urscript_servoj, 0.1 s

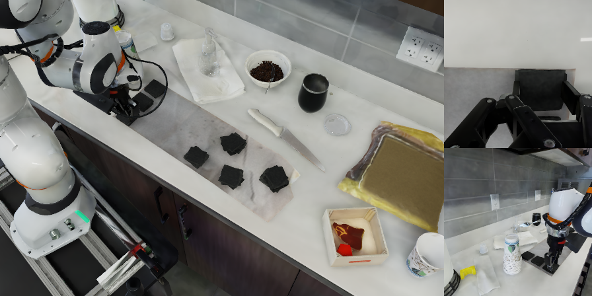R joints -4 -1 28 -168 -6 168 20, 303 144 24, 2 -2 -100, -17 99 -2, 49. Camera -50 -661 1043, 39 41 -82, 72 -69 0
servoj([-0.0649, -0.0141, 0.4960, -2.9315, -0.1007, 2.9278, 0.3553])
rq_move(106)

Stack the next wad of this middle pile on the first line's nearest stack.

servoj([-0.0721, 0.0407, 0.4894, -2.8986, -0.1134, 2.9332, 0.3710])
rq_move(229)
